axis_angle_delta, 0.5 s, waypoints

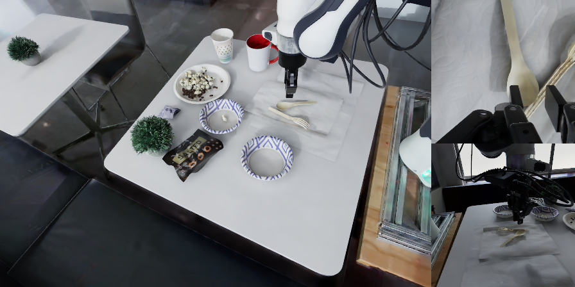R 396 -70 83, -3 -1 -100, -32 95 0, 26. Camera 273 516 669, 36 -45 -82, -89 -43 -15

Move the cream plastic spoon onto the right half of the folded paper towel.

position: -3.1 -2.4 0.1; rotation: 0.08 -0.13 0.99 12.4; gripper: 2.7
